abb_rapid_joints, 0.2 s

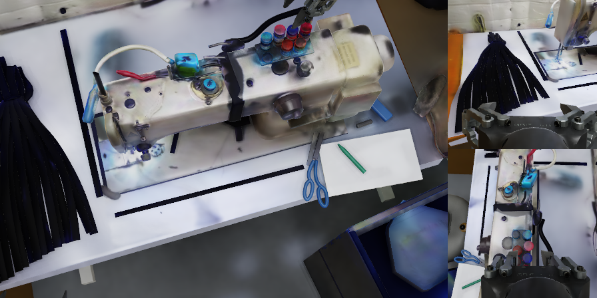R joints -113 -62 65 62 66 -6 -74, 593 -204 320, 0 31 -95, 100 2 1, 38. L joints 109 -81 -73 -135 -13 34 45, 298 328 129, 77 -22 -59, -26 -96 2, 103. Camera 168 28 1095, 29 -8 -95, -27 -96 0
T_ROB_R: MoveAbsJ [-113.4,-61.7,65.2,62.1,65.6,-6.3,-73.6], vmax, fine, tool0;
T_ROB_R: g_MoveTo 38.3;
T_ROB_L: MoveAbsJ [108.7,-80.8,-73.0,-134.9,-12.8,34.5,45.1], vmax, fine, tool0;
T_ROB_L: g_MoveTo 103.2;

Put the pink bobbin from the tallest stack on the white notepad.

T_ROB_R: MoveAbsJ [-113.6,-61.8,65.3,62.2,65.6,-6.2,-73.5], vmax, fine, tool0;
T_ROB_R: g_MoveTo 37.3;
